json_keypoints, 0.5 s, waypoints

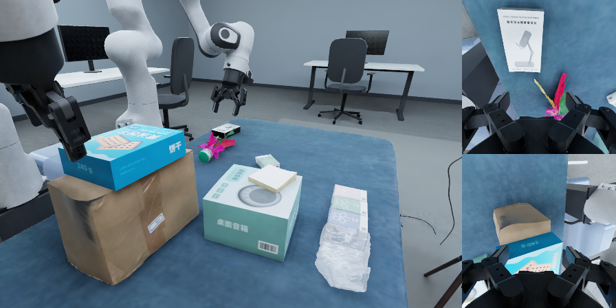R 387 -315 245, -32 29 -90, -92 12 36, 85. L 300 361 107, -5 -42 -91, 99 -15 1, 85. Camera 751 -520 373, -40 82 -41, 90 44 1
{"right": {"points": [425.0, -350.2, 353.6, 435.4, -321.2, 226.3, 338.5, -308.5, 264.5]}, "left": {"points": [306.2, 410.8, 216.0, 351.4, 352.8, 107.7, 247.9, 368.8, 106.6]}}

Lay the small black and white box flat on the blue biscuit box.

{"right": {"points": [425.2, -350.3, 353.4, 435.8, -321.4, 226.1, 338.8, -308.7, 264.1]}, "left": {"points": [290.9, 467.5, 184.2, 332.8, 405.7, 76.6, 229.5, 424.9, 76.6]}}
